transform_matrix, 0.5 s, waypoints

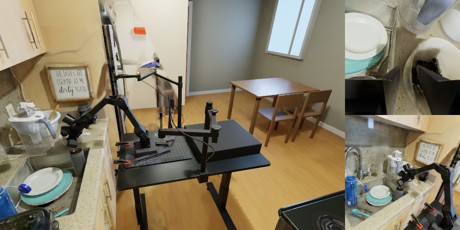R 506 -81 230, 63 -24 -74, 5 -94 35, 29. Camera 62 1079 936, -21 -87 -45, -97 23 0
matrix: 0.779 0.050 0.625 0.506 0.256 -0.935 -0.244 -0.081 0.572 0.350 -0.741 0.230; gripper: 0.029

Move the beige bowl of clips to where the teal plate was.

matrix: 0.765 0.034 0.643 0.466 0.190 -0.966 -0.175 -0.067 0.615 0.256 -0.746 0.312; gripper: 0.039
